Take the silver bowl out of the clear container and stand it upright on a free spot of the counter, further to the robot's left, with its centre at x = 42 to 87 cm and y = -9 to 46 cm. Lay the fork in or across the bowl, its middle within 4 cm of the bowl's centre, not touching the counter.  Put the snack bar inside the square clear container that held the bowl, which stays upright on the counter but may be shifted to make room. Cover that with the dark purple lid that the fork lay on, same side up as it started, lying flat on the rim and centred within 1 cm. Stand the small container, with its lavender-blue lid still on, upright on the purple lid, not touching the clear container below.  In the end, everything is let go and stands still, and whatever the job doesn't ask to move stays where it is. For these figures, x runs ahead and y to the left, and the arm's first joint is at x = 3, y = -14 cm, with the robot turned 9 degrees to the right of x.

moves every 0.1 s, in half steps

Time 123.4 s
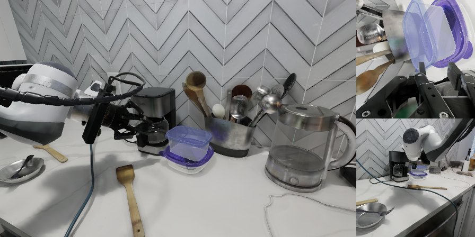C521 R475561386583547531456588483036e387472272

done
